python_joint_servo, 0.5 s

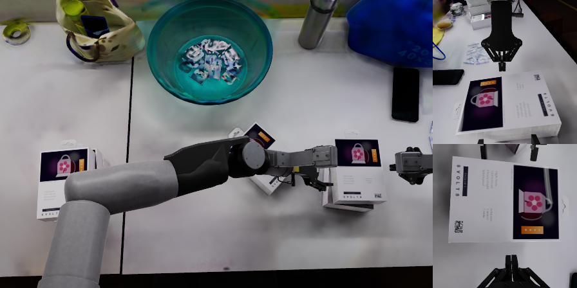R joints 99 83 -121 -73 27 -21 65, 385 -461 97, 17 40 -90, 98 -3 17, 0. L joints -73 -1 108 -68 -63 8 -15, 388 -292 92, 5 -83 -55, -99 4 -14, 70. Camera 147 -9 1021, 32 -1 -95, -2 -100 0
right.servo_j([1.726, 1.442, -2.113, -1.273, 0.467, -0.365, 1.127])
right.gripper.move(0.000)
left.servo_j([-1.266, -0.018, 1.880, -1.184, -1.094, 0.135, -0.256])
left.gripper.move(0.070)

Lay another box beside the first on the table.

right.servo_j([1.689, 1.422, -2.134, -1.270, 0.469, -0.374, 1.075])
left.servo_j([-1.200, -0.065, 1.853, -1.099, -1.036, 0.133, -0.280])
